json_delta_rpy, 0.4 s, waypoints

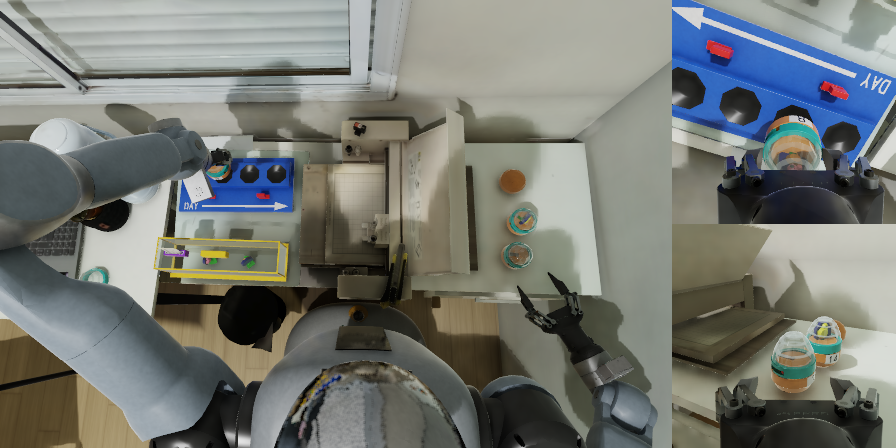R 220 -422 58, 87 38 -30, 40 -92 0, 79. L 507 366 93, 31 12 -94, -33 94 1, 64. Camera 145 9 1002, 22 5 -97, 1 -100 -5

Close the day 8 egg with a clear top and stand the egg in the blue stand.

{"right": {"position": {"x": 16.2, "y": 5.1, "z": -16.5}, "rotation": {"roll": -0.1, "pitch": -0.2, "yaw": 0.3}, "grip": 0.78}, "left": {"rotation": {"roll": 0.1, "pitch": 0.0, "yaw": 0.0}, "grip": 0.22}}
